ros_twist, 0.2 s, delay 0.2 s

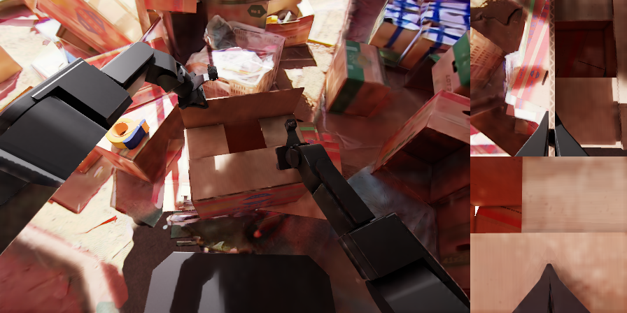R 574 -129 485, 51 16 -85, 22 -97 -5, 0. L 696 129 585, 17 -47 -87, -97 -22 -8, 3. Base. Camera 218 24 1073, 51 1 -86, 2 -100 1

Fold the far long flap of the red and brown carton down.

right_twist: {linear: {x: 0.004, y: 0.004, z: -0.001}, angular: {x: 0.00, y: -0.01, z: 0.00}}
right_gripper: {position: 0.000}
left_twist: {linear: {x: 0.006, y: -0.007, z: 0.013}, angular: {x: 0.00, y: -0.03, z: -0.02}}
left_gripper: {position: 0.045}
cmd_vel: {linear: {x: 0.000, y: 0.000}, angular: {z: -0.01}}
